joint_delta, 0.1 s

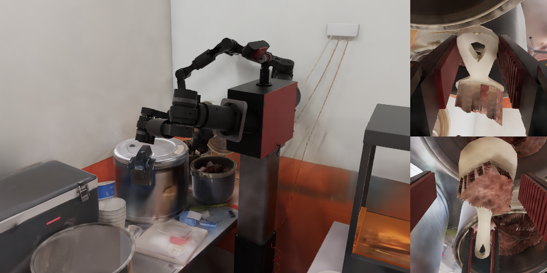R joints 14 64 120 49 -17 64 48, 527 -220 305, -15 4 -99, -55 -84 5, 68. L joints 5 91 6 -85 -34 60 80, 414 -162 235, 48 -44 -75, 57 81 -11, 32. Camera -763 1386 1045, 55 -76 -34, -81 -59 0

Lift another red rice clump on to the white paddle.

R500500500500500500500502 L501490498469503512498468
